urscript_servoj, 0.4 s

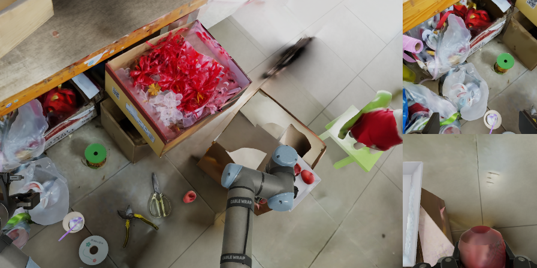R joints -108 -91 -102 -86 78 128, 368 -537 415, -21 -14 -97, -56 83 0, 46. L joints -45 -52 -111 -85 70 40, 371 276 603, 48 0 -88, 1 -100 0, 87. Camera 157 17 1525, 38 -27 -89, -9 -96 25
servoj([-1.8872, -1.5948, -1.7752, -1.5022, 1.3690, 2.2376]) # right
rq_move(120) # right
servoj([-0.7817, -0.9097, -1.9446, -1.4839, 1.2272, 0.7059]) # left
rq_move(1) # left

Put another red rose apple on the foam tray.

servoj([-1.9906, -1.7818, -1.4131, -1.6537, 1.3515, 2.1235]) # right
rq_move(238) # right
